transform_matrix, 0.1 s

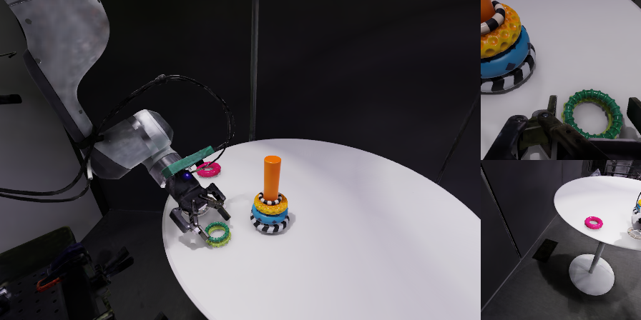R 469 -105 31, 14 -81 -57, -98 -18 1, 76. Camera 252 -417 428, 60 64 -48, 72 -69 -2
matrix: 0.113 -0.983 0.143 0.469 -0.563 -0.182 -0.806 -0.105 0.819 0.011 -0.574 0.031; gripper: 0.076

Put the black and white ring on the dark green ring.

matrix: 0.127 -0.977 0.173 0.486 -0.555 -0.215 -0.804 -0.094 0.822 0.006 -0.569 0.072; gripper: 0.081
